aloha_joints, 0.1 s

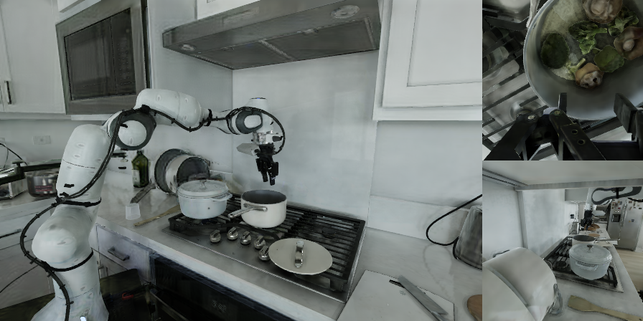R joints -13 17 11 -82 -5 109 5, 694 -57 225, 16 -2 -99, 14 99 0, 51. Camera 69 -796 477, 54 83 -17, 84 -55 0
[-0.235, 0.305, 0.197, -1.430, -0.090, 1.904, 0.090, 0.58]

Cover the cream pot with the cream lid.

[-0.322, 0.250, 0.195, -1.541, -0.037, 1.977, -0.138, 0.58]
